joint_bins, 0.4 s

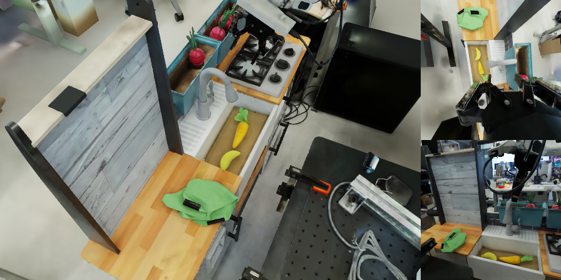R joints -30 36 -5 -99 37 135 29, 604 -338 265, 29 26 -92, 95 -4 29, 63. Camera 338 324 857, 28 -51 -81, -87 -48 0

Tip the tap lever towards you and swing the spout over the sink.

102 178 159 176 153 131 79 124
